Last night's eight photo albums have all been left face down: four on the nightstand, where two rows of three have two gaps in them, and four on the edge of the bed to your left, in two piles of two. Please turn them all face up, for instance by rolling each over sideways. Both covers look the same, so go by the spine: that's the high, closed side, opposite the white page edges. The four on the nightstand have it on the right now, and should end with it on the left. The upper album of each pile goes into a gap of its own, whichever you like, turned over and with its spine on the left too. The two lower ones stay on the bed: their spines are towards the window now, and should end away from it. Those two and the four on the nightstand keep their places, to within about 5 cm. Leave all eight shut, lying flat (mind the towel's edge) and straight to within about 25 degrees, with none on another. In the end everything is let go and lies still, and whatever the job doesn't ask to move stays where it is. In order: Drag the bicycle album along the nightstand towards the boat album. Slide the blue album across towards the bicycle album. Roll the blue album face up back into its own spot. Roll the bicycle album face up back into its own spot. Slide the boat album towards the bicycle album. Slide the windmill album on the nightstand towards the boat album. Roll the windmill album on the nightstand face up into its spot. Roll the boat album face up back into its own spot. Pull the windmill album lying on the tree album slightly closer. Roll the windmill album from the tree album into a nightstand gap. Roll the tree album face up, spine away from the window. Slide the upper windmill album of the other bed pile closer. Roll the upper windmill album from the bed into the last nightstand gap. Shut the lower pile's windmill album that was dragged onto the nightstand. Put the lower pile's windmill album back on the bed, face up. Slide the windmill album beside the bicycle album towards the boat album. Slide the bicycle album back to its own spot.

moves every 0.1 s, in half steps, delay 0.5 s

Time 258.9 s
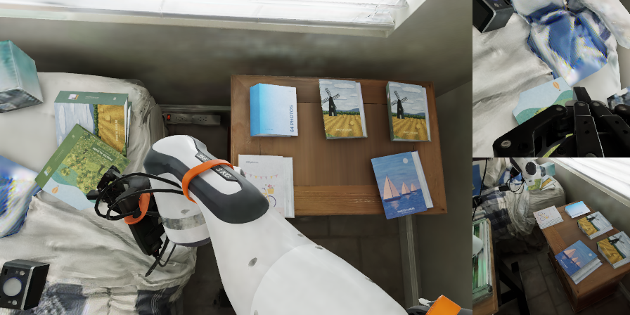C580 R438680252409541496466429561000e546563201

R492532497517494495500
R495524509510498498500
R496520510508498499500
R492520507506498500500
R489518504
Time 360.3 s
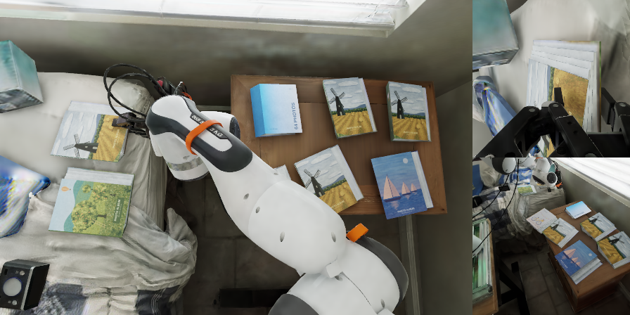C580 R442712301415551516549586486040e548611215

R541440479500494504500
R527448476500492504500
R517464472499492503500
R512478470499492503500
R510486472499494503500
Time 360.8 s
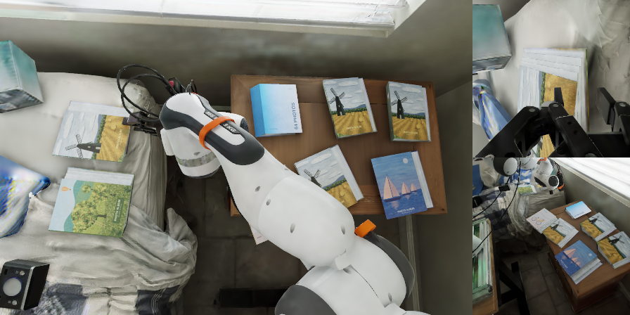C580 R448712303415550518548587487040e551610217

R513488478500494504500
R512490482
R513496484
R509504486
R503508486
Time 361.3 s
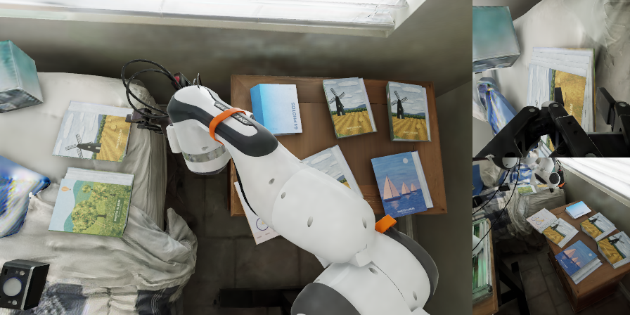C580 R450707302415550517548587487040e554603219

R498508490
R496506495
R494502502
R495500504
R496500506
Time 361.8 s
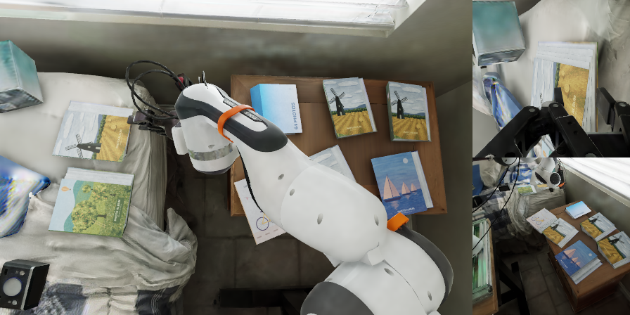C580 R452705301413548515546588488040e556600220

R496500506
R498502505
R499502507
R499502507
R499500507
R498502505
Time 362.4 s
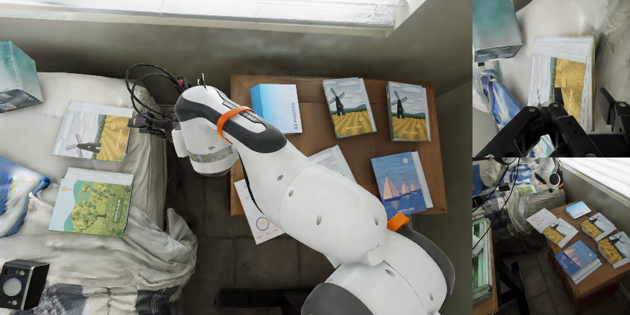C580 R452706299414548514547587489040e556600220

R497504503
R498504501
R498506501
R498506501
R500506500
R501504502
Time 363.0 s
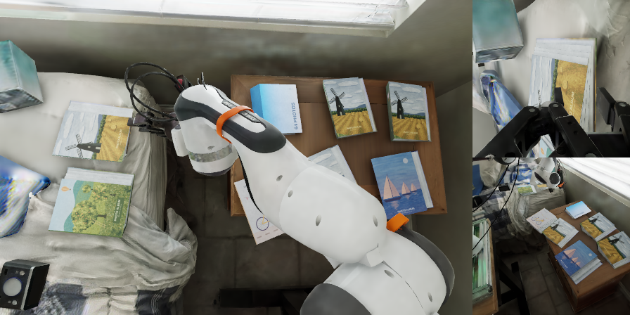C580 R452705300414548515547588489040e556600219

hold
hold
hold
hold
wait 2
R548504490503492486460
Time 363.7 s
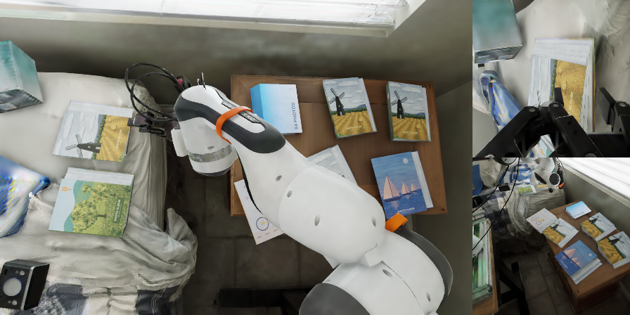C580 R452706300414548515547588488040e556600219

R596510481505482474460
R653510467505472459462
R691500450502468452472
R713486434499466449482
R722478420499466449492
R723474407499466449500
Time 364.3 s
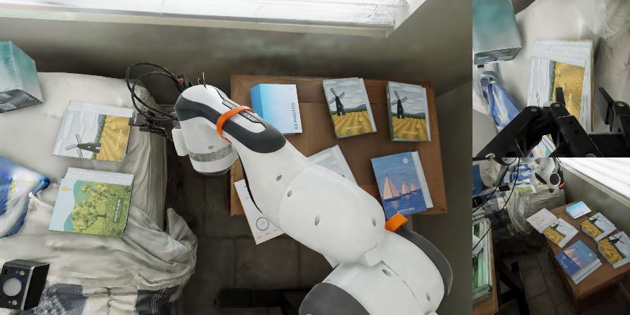C580 R455708301415551514550586490028e557598219

R722472398500468451500
R719472391500468451500
R716472388500466451500
R710472384500466452500
R705474382502468456500e529390443
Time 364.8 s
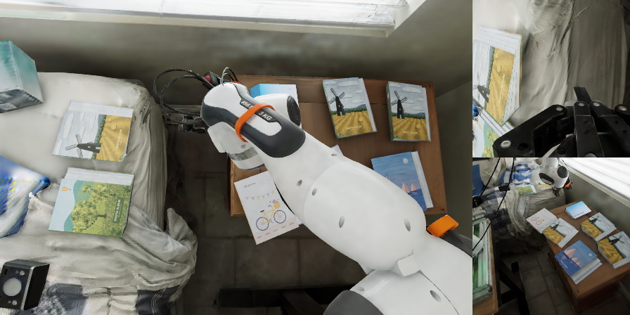C580 R489711298432574504574567506000e561583218

R692480382502472461500e529404448
R685488387502476462500
R660494400502480467500
R636498409502484471500
R585494432502486482500
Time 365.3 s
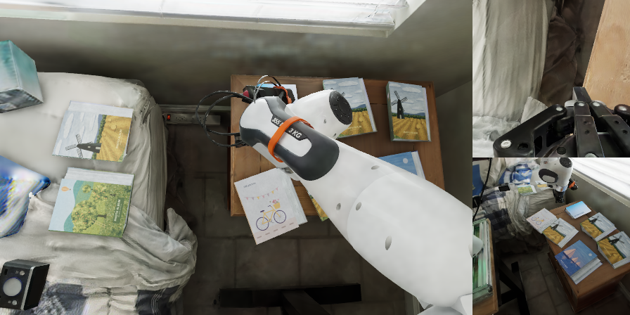C580 R527710287458591496588542520000e565567213

R546488449503488490500
R520484464502488495500
R510482472503490497500
R511482474503490497500
R512484476501492497500
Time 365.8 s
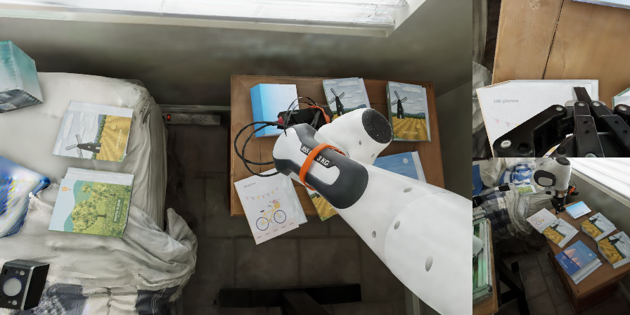C580 R555712274476597493593525526000e567558208

R512486476501492497500
R510490481
R506496487
R501500493
hold
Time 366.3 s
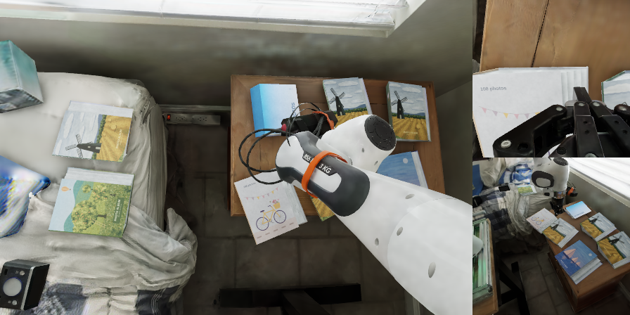C580 R556711272478597493593523529000e567557207

R499504503
R498504505
R498504505
R498504505
R498504505
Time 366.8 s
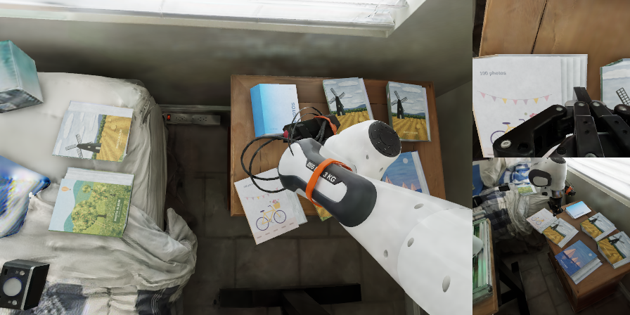C580 R558709269479598493592522531000e568554205

R498504505
R498504505
R498504505
R498504505
R498504505
R499506503
R501506502
R501506502
R501504502
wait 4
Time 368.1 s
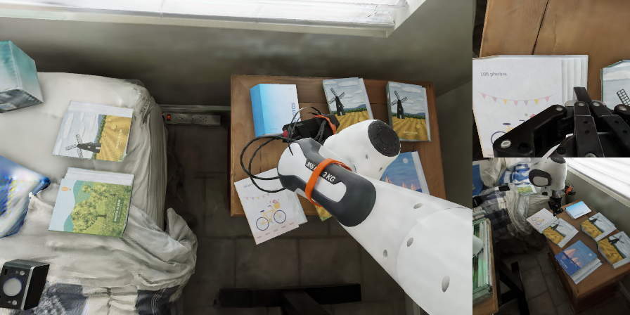C580 R557710270479598493592522531000e568554206

hold
R497518499
R495536498
R497546499
R498552501
R501538504
R503524507
R512510514
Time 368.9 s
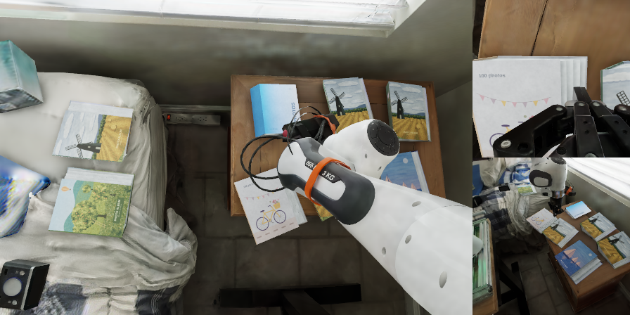C580 R557711270479597492592522531000e568556207

R519502520
R529498525
R536498526
R541500527
R545502525
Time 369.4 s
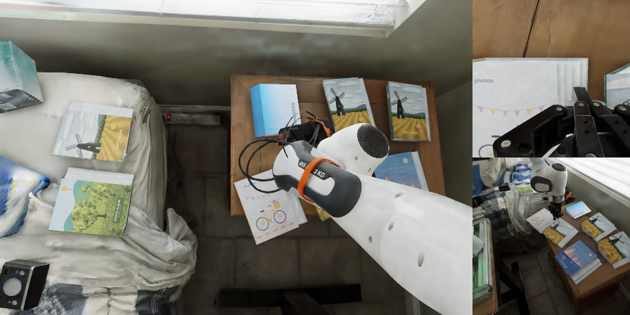C580 R558718269480598491593521531000e568560210

R543502522
R540502519
R533502513497496503500
R527502509495496504500
R519500503494496502500
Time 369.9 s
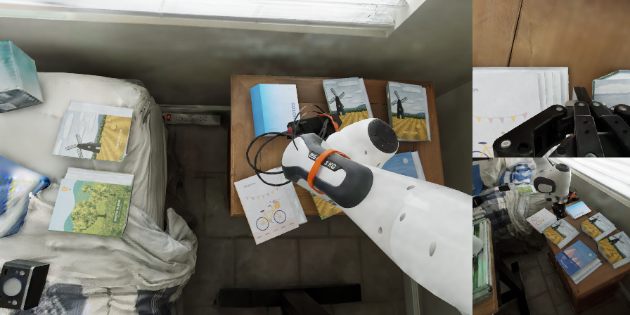C580 R563717275480598494593521530000e571561211

R511500500496494501500
R507500497496494501500
R504500494496494501500
R504500494496494501500
R504500494496494501500
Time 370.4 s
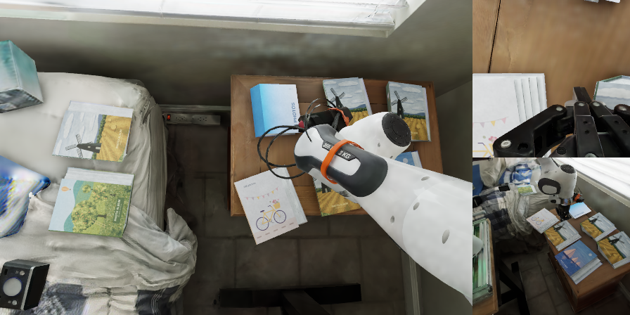C580 R569718278479598495593522529000e573563213

R504498494
R503498497
hold
hold
hold
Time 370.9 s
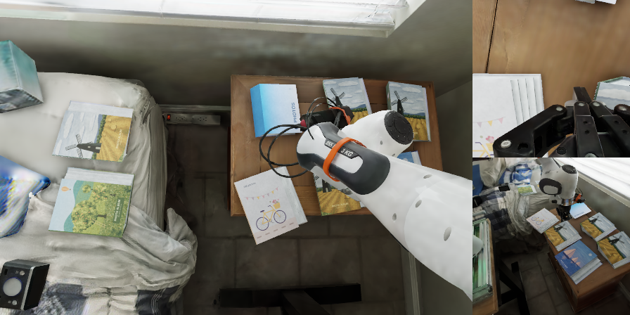C580 R569718278478597494593522530000e573563213

hold
hold
hold
hold
hold
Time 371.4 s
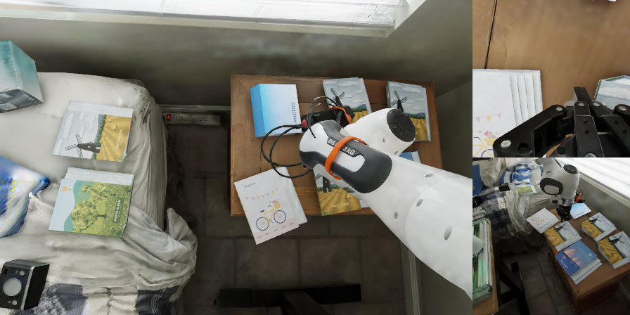C580 R570718278478597493592523531000e573563213

R488492498
R476484494
R471456486
R470430478
R467424440
R464426398
R459442353498506501500
R452456325500506500500
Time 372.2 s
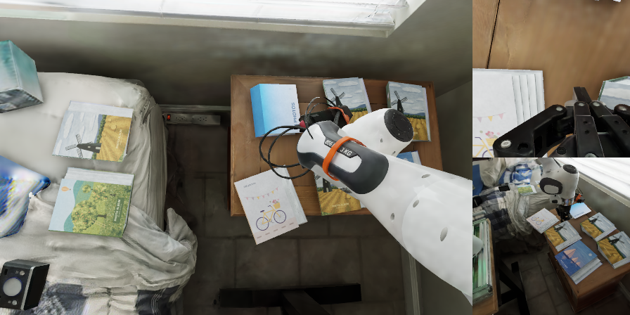C580 R568717278479597492592523532000e572561212

R447470308504508499500
R446476300506504498500
R457484300506502498500
R468490306507502495500
R482506346507500495500
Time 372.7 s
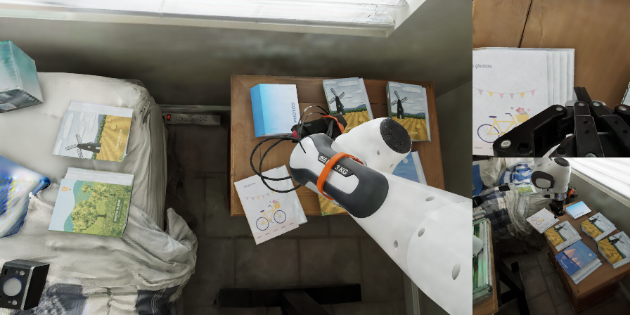C580 R560710264478597490592524532000e570553205

R495522384507500495500
R507538441507500495500
R516556481505502496500
R519558503
R516554513
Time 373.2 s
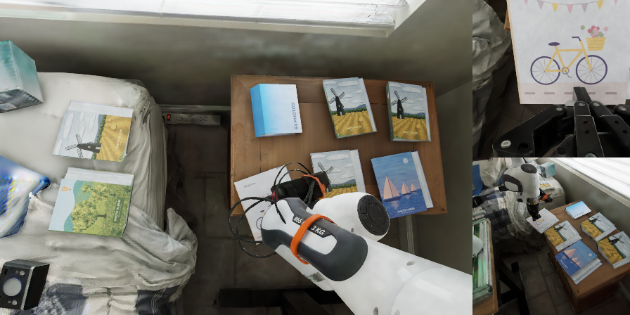C580 R548712228477597490592525530000e568547198

R513538510
R511520506502502495500
R510508503504502494500
R512500502504502494500
R513496501503502492500
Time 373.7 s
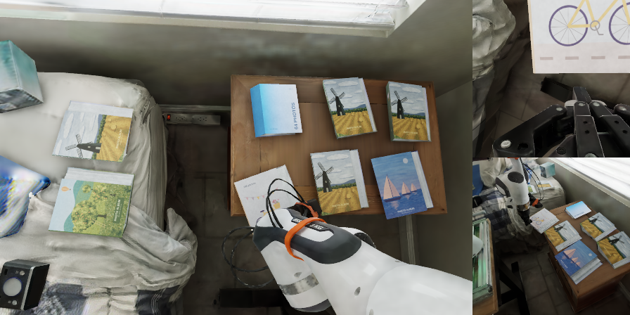C580 R547719221476597491592525531000e568551202

R513496499501500493500
R510498498
R507500495
R507500495
R505500496
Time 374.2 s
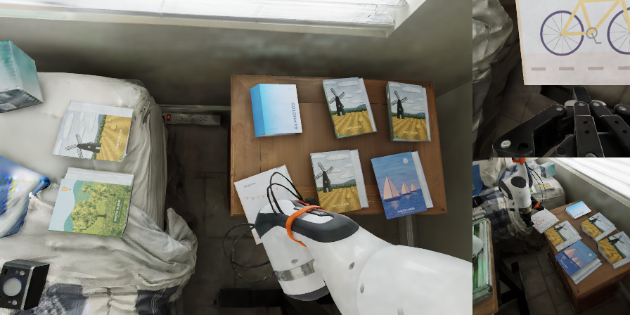C580 R547722222476597492592525531000e568555206

R503500497
hold
hold
hold
hold
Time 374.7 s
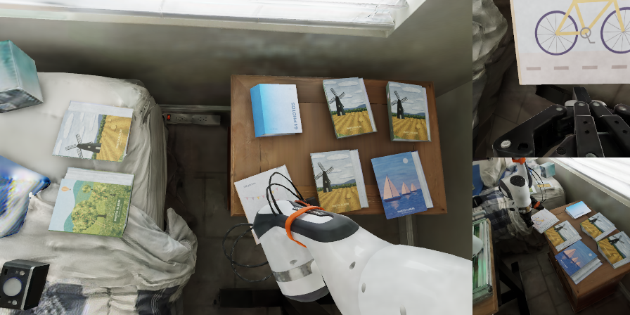C580 R548722222478597493592523531000e569555206

hold
hold
hold
R494496511
R489496522
R484496530500508500500
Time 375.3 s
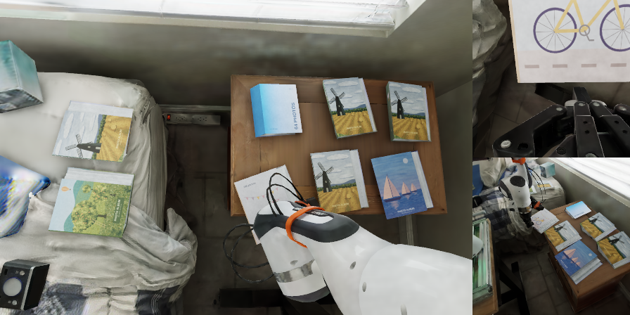C580 R548722222479597492592523531000e569555207

R479496534503514501500
R471496542503518501500
R465498548503520501500
R461500554502522499500
R458500558502524499500
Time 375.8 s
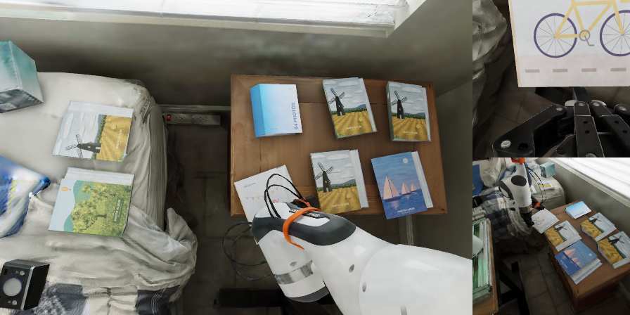C580 R548722223479597492593523530000e569555206

R461504554502524499500
R467506552502522499500
R475508546502518499500
R482510542502514499500
R488512530502508499500
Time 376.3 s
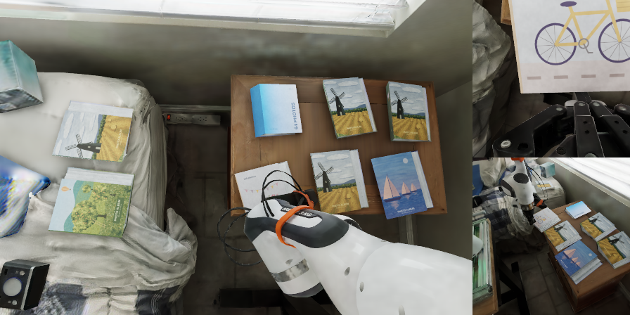C580 R543720229478597495596523519000e568555206

R494512524
R498512518
R500510517
R500510515
R498510516
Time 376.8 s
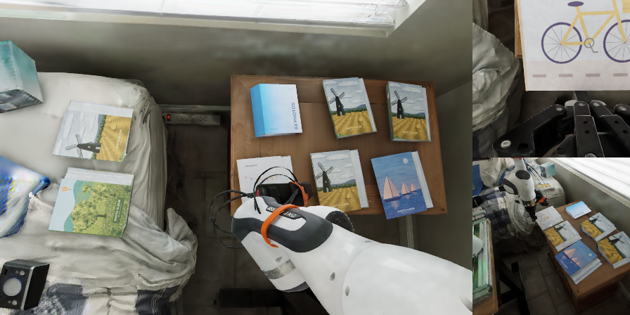C580 R538720235477597498597523508000e565556205

R497510514
R497508510
R497504503
hold
hold
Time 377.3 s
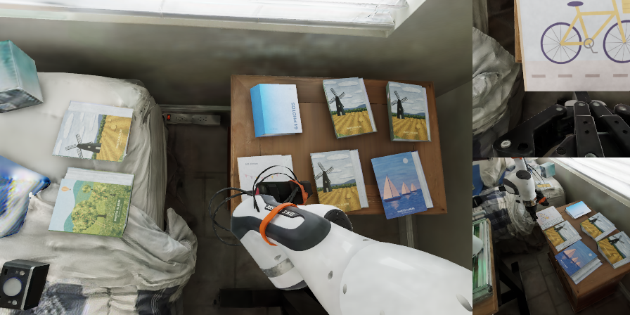C580 R538720236478597498597522508000e564556206

R497496499
R497496499
R497496499
R497496499
R497496499
